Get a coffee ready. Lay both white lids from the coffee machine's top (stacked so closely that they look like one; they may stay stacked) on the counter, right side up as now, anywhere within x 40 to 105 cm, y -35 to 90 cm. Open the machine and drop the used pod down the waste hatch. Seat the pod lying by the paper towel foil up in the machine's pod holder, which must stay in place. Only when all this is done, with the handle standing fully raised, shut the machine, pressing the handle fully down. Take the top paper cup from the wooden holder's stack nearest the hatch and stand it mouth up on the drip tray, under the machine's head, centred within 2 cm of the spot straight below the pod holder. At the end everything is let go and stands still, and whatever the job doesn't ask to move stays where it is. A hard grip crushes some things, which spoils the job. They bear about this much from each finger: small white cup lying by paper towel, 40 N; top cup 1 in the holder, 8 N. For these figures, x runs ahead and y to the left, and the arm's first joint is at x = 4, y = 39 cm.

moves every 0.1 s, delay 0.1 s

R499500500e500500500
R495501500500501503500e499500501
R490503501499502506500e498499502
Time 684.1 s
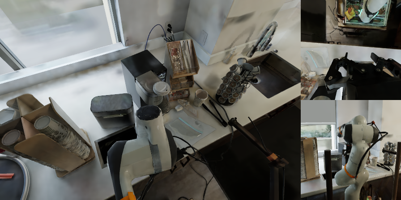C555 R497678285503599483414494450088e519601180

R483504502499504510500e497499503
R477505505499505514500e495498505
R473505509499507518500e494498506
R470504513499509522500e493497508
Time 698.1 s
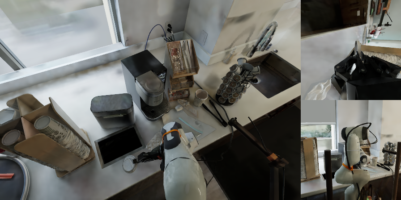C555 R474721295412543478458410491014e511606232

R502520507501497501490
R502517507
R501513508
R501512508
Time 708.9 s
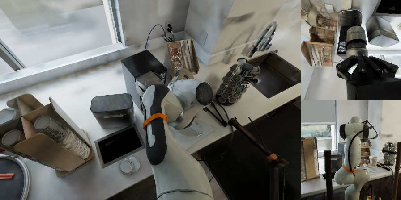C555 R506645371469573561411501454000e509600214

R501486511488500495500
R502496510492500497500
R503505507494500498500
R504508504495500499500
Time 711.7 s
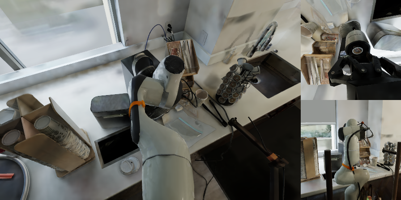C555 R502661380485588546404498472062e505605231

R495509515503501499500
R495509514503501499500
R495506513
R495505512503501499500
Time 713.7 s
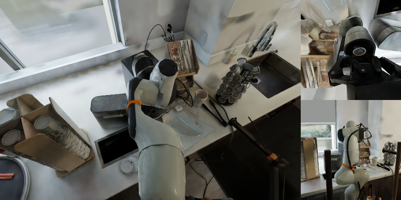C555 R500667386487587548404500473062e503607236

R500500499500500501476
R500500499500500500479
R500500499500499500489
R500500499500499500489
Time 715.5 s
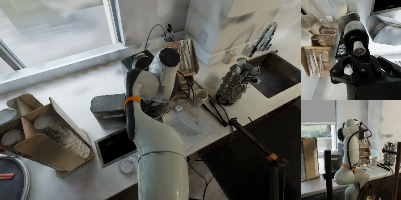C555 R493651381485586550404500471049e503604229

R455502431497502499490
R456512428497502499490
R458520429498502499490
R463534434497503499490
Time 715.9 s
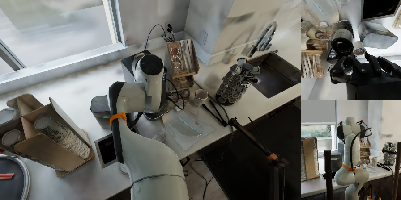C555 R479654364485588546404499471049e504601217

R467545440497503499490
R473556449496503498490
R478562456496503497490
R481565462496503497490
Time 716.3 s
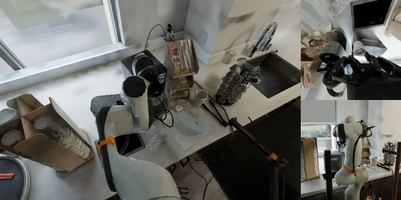C555 R469670351486590541404499471049e505599210

R482566465496502497490
R482565466496502497490
R482565468495502497490
R482566472496502497490
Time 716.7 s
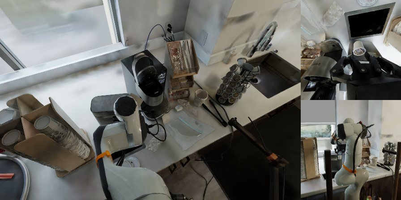C555 R463691341488593535404499471049e504599210

R483568476496502498490
R488570484498503498490
R492571491499503498490
R496560496
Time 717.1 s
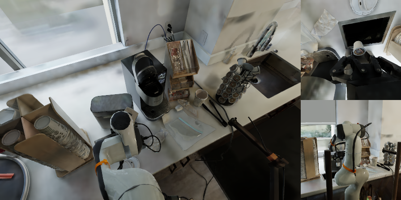C555 R460711336490594532404499472049e501600215

R498550499
R498530501
R498514502
R498504502
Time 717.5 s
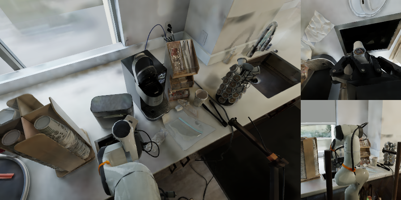C555 R459721335490594532404499472049e499601220

R499499501
R499498501
R499498501
hold
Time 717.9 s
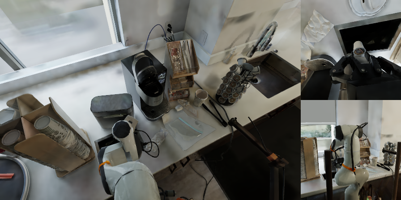C555 R459721336491594532404500473049e499602221

hold
hold
hold
hold
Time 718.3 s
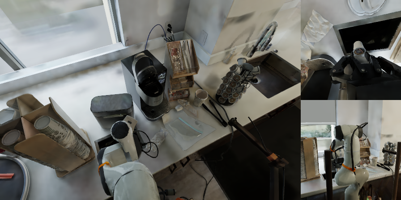C555 R459721336491594533404500474049e499602221

hold
hold
hold
hold
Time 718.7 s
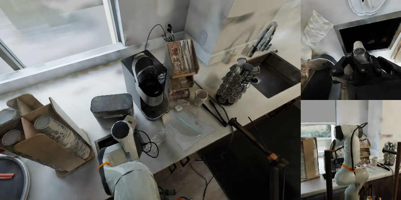C555 R459721336491594533403500474049e499602221

R500500499500499500519
R500500499500499500519
R500500499500499500518
R500500499500499500509
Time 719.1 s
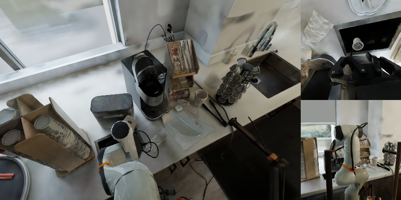C555 R459721336491594533403500474067e499602221

hold
hold
hold
hold
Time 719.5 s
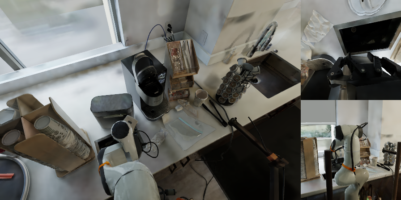C555 R459721336491594533404500474068e499602221

hold
hold
hold
R513495501
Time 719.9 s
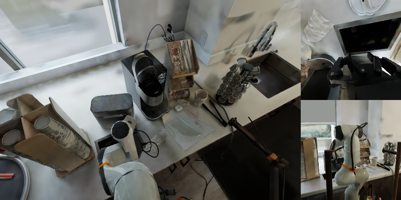C555 R459721336491594533404500473068e499602220

R526489503
R546481506
R560475506
R568472505498502500500
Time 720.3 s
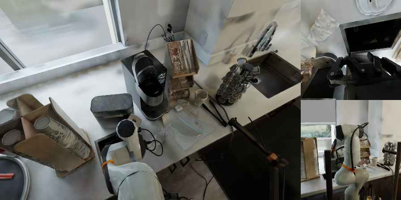C555 R469717339491593535404501473068e501601218

R569471503497502501500
R568473505497507502500
R567476508497511504500
R560482512496516505500
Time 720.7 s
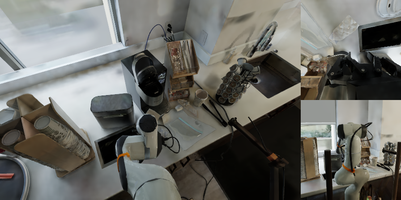C555 R494708341492593536402499481068e506599213

R553488515496520507500
R542494517495523507500
R534499518495525508500
R528503520495527508500
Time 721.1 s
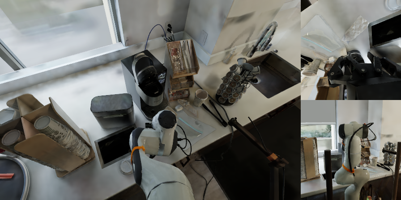C555 R508705344493593537400493499068e508599213

R525507522495528508500
R526508523494528509500
R526508523494528509500
R528508523495528509500
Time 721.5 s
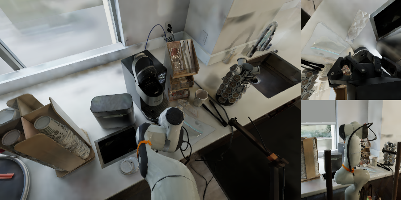C555 R516705348495593537404486524068e508600217

R528508523495529508500
R528508523495529508500
R527508523495528508500
R527507523495528509500
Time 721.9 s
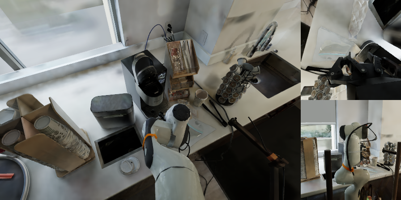C555 R526706353498593536417478551068e509602222

R528507523495528509500
R530509526494528509500
R531510529494528510500
R536515538493526513500
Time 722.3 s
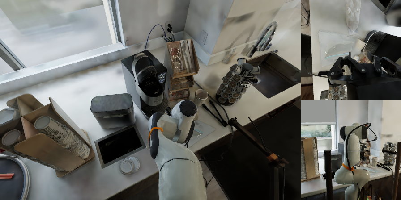C555 R534707357499594535433474569068e510604228

R540520547492523515500
R543527558492516517500
R543532566491510518500
R539535571492502518500
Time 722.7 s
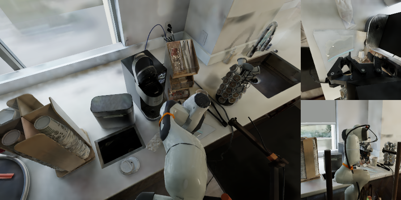C555 R546711367490594531452468582068e513612242

R536537574493497518500
R528534567495495516500
R521530559496495514500
R510522543497496509500
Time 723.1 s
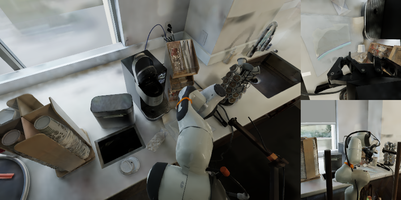C555 R558719384473593527457464583068e523630259

R500514530497496505500
R494509519497497503500
R490505513497498502500
R490504508497499502500
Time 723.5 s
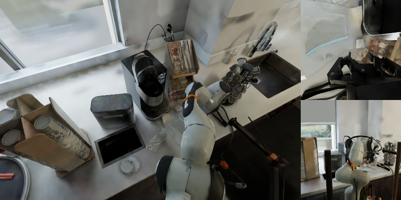C555 R560721389471592526456463582068e527639265

R491505505497499502500
R494504505
R497501505
R499498504
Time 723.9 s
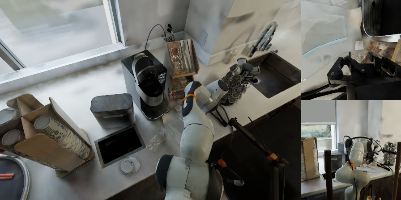C555 R558723390469592523456464582068e528642267

R500497502
R501497500
R501498498
R501499498
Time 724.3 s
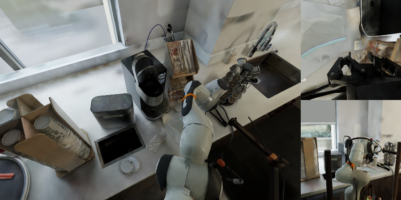C555 R557722391469592524456464582068e528643267

R501500497
R500500498
R499500498
R499500498
R499500498
R499500498
R499500498
R495510504500498500500
R492519509500496500500
R493519510500496500500
R493522514501495499500
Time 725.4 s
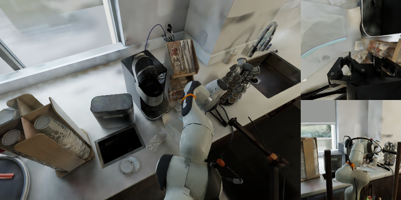C555 R556726391469592522455465583068e528645268

R494521516502495499500
R495518517502495499500
R495516516502496500500
R496515514502496500500
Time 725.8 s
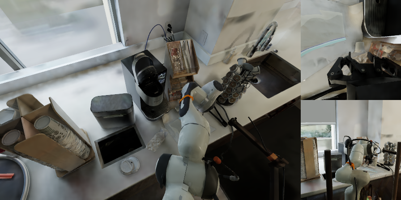C555 R555731393469593521454466582068e528650270

R496513512502497500500
R497509511502497500500
R498507510502497500500
R497507510503498500500
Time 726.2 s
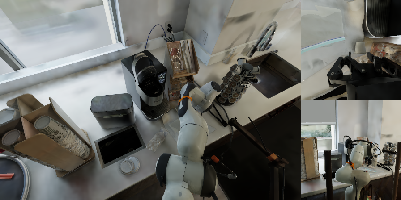C555 R554734394468593521453466581068e528653271

R497509509502498500500
R497510509502498500500
R498508509503498499500
R498506509503498499500
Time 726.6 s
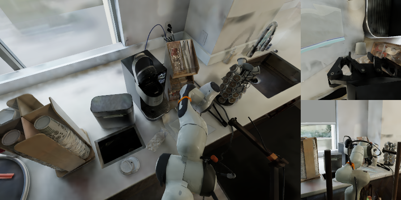C555 R553736394468593520453466582068e528654272

R499503510503498499500
R500502510503498499500
R501502509503498499500
R501502509503498499500
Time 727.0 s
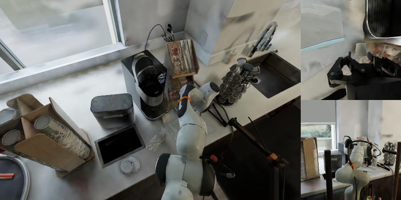C555 R553736395468593520452466581068e528655272

R501503508503499499500
R501502507
R502501505
R502500503
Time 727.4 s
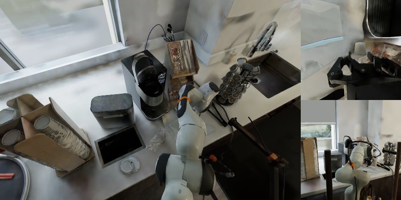C555 R553737396468592522451465580068e528656272

hold
hold
hold
hold
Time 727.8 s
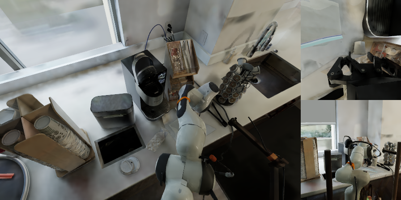C555 R553737397469592522451464580068e528656272

hold
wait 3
R499500499500500500470
R499500499500500500470
R499500499499500500474
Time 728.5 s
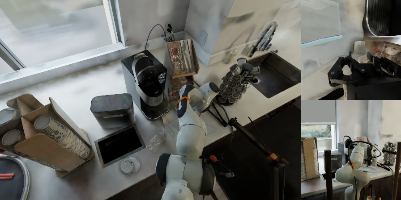C555 R553737397468592523452464580052e528656272

R499500498499500500484
R500500498499500500488
R500500498499500500488
R499500498499500500488
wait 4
R503489493
R506477487
R509464481500499499490
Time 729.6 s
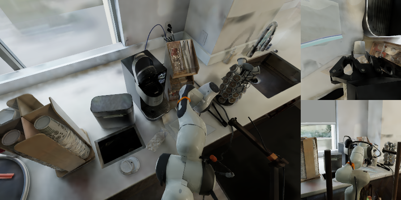C555 R554735397469592523452464580050e528653271

R510455474500499498490
R503451468502496492490
R495451463504494485490
R486455462506493479490
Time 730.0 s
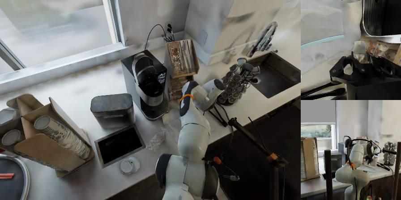C555 R556721392475593526447465577050e523641266

R480459460508493476490
R478463457509492475490
R480465455509492475490
R482465453509491475490
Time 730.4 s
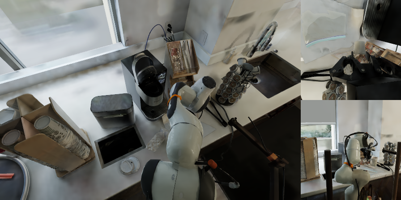C555 R551711387495595532435472571050e514625257

R483464454509491476490
R482462457510492477490
R480461459511493477490
R477459463513493478490
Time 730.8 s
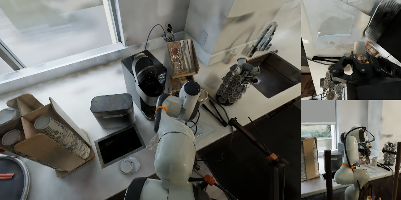C555 R548700379516590540423486562050e507612243

R473458466515493479490
R468456470517492482490
R466457473517492485490
R471468479513493491490
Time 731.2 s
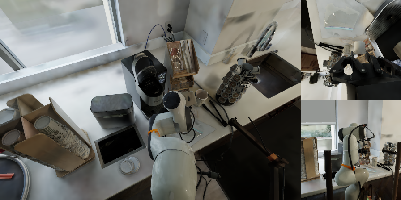C555 R541687372535577554417499556050e506604229

R468465483515493492490
R464459488518493491490
R457452492522492490490
R451447493524492490490
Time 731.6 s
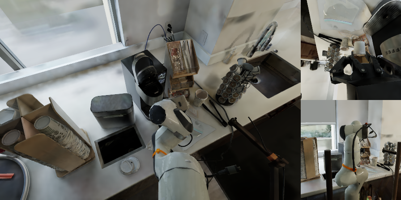C555 R533677369540563567414502550050e510601218

R448445494524492491490
R450444494524493491490
R451445499523493490490
R450446504523494490490
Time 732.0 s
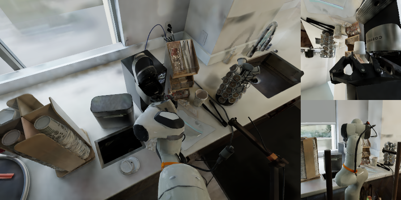C555 R516659369538537584409500541050e512599211

R455461524518496493490
R459475542513497495490
R469488550508498497490
R476497554505499497490
